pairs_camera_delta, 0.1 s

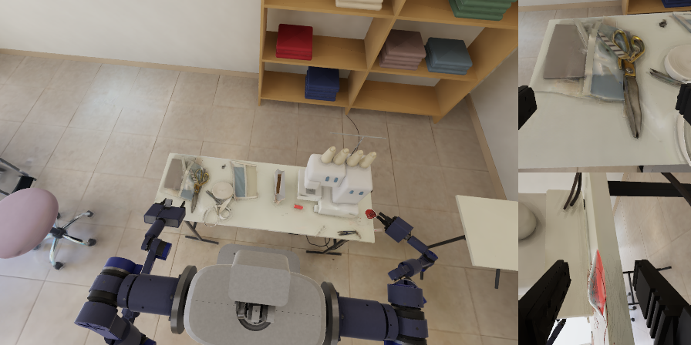R 652 236 1357, -65 -59 48, 10 56 82, 36. L -401 141 1196, 7 -44 89, 99 14 -1, 82. Camera 1312, 2 -44 -90

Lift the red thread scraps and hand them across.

R: position x=-8 y=-5 z=+2 rotation rx=-0.6 ry=+0.1 rz=+0.0 grip=-1 | L: position x=+0 y=+0 z=+0
